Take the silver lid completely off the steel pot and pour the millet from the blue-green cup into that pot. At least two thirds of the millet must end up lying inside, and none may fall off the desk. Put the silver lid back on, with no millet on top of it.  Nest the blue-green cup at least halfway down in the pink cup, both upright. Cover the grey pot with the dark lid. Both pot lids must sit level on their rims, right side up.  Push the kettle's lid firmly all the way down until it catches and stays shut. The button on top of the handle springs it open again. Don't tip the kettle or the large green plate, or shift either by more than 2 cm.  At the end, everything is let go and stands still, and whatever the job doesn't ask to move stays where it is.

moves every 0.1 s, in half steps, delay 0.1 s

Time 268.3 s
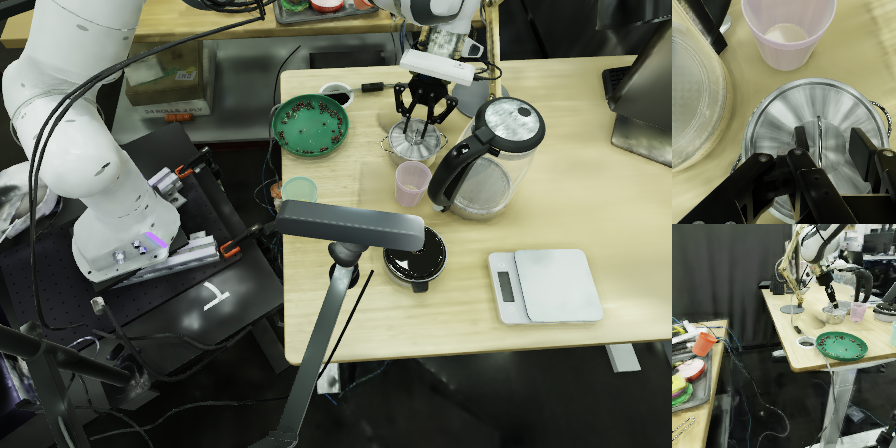C563 R544692399483588456406498534036e454582388

R510508500498500498492
R510508500500500498495
R510506500500500500492
R508506499
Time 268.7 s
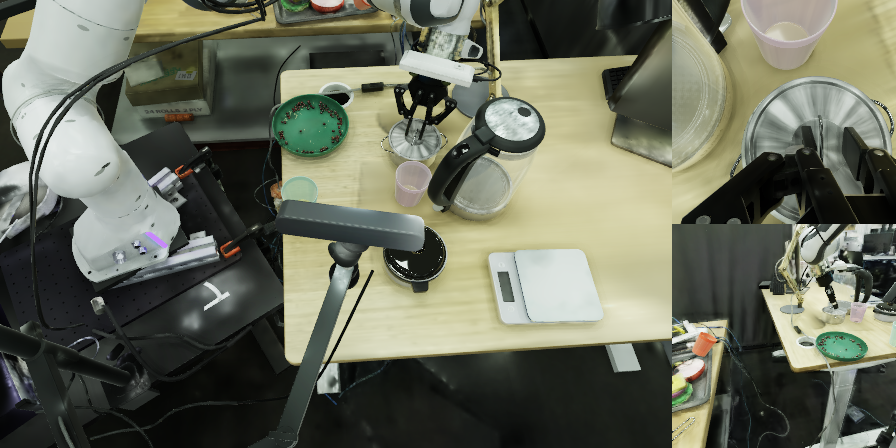C563 R545693399483588456406499534027e454582388

R508506499498500500492
R508506499498500500495
R508504501498500500479
R510500500500500500483
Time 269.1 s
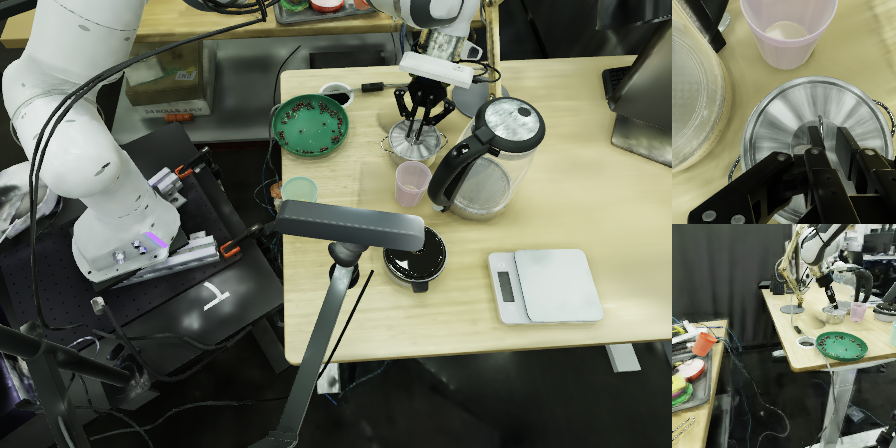C563 R544694399483588456406498534016e455583388

R508498501500500500486
R504498499500502500495
R498494500
R494488501
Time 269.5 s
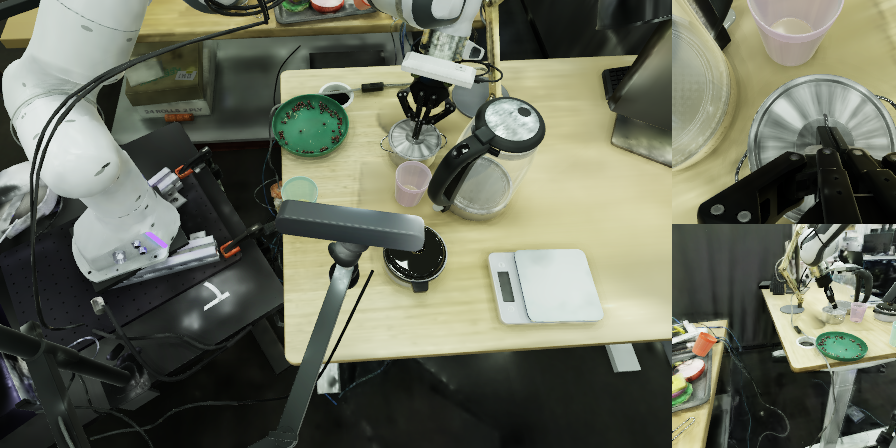C563 R546694400484588456406499534004e455583388

R485476506
R475464510
R448458504500498502497
R422454496500494502497
